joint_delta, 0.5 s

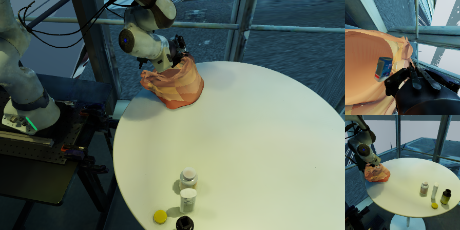R joints 3 16 26 -130 123 160 -67, 540 323 132, 47 66 -58, 18 57 80, 8. Camera 655 -604 862, -11 63 -77, 98 18 0

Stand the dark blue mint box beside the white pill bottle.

R555464453493700456196492
